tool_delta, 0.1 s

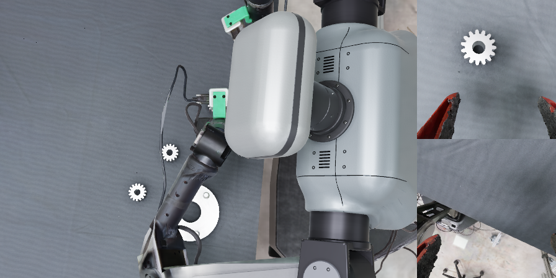R 132 1185 465, 11 98 -19, -29 21 94, 92. L 36 1184 239, 10 92 39, 99 -11 -1, 69. Camera 1257, 0 99 17, 100 0 0

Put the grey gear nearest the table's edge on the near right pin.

R500500500500500500499 L519496507501501506499
